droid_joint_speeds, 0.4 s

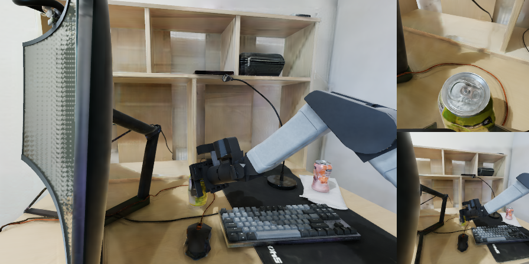R joints 27 133 90 18 0 0, 553 282 60, 80 41 -43, 45 -89 0, 74. Camera -59 396 369, 97 -16 -16, -16 -99 1

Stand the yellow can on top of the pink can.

[0.00, 0.10, 0.18, -0.08, 0.00, 0.00, 0.00]
